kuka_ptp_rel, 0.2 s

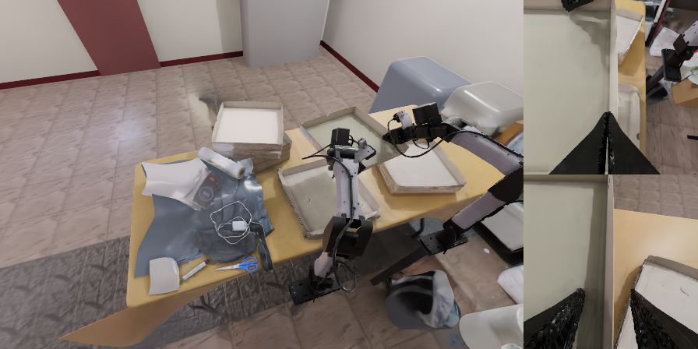R joints 14 91 93 -46 4 4, 432 -216 276, 70 9 -71, 14 -99 0, 52. L joints -26 92 98 -62 39 43, 294 50 297, 10 -75 -65, -99 -15 1, 3. Camera -122 567 950, 60 -18 -78, -30 -95 0

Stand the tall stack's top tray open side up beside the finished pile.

R: PTP_REL {A1 0.03, A2 -0.15, A3 -0.62, A4 0.55, A5 0.05, A6 0.02}
L: PTP_REL {A1 0.02, A2 0.00, A3 -0.01, A4 0.06, A5 0.01, A6 0.05}
L: GRIP(0.0)
